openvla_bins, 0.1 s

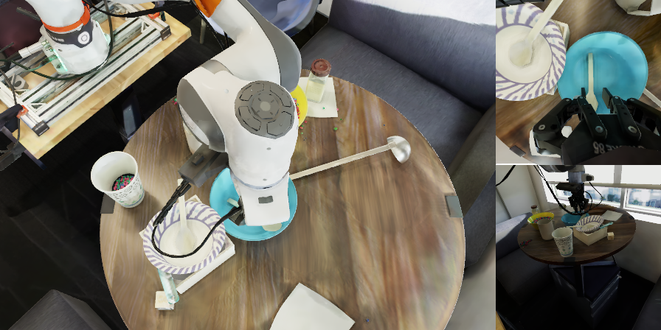R 13 80 745, -2 42 91, 61 -72 34, 37. Camera 786, 0 -45 -89

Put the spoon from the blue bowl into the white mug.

128 131 135 128 128 128 106
